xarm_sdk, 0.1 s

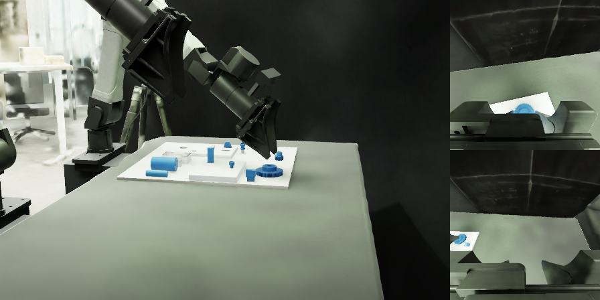R 337 -243 236, 75 2 -66, 3 -100 1, 73. L 449 151 59, 77 -16 -62, -21 -98 -1, 50. Camera 558 -1025 333, -17 96 -22, 98 18 0
right.set_servo_cartesian([336.6, -242.9, 236.4, 178.9, -48.9, 2.7])
right.set_gripper_position(841)
left.set_servo_cartesian([448.6, 151.0, 58.8, -179.3, -51.7, -12.6])
left.set_gripper_position(570)

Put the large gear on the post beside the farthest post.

left.set_servo_cartesian([447.3, 153.5, 36.8, -179.6, -48.8, -12.4])
left.set_gripper_position(568)
